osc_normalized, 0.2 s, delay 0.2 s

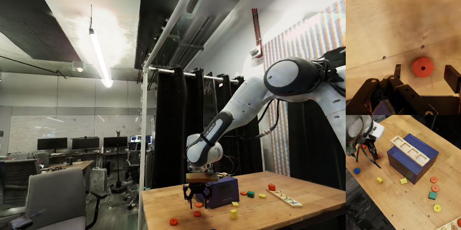R 551 128 43, 1 1 -100, 44 90 1, 60. Camera -67 520 395, 90 -41 14, -41 -91 -4

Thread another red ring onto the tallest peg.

[0.000, 0.000, 0.000, 0.000, 0.000, 0.000, -0.45]
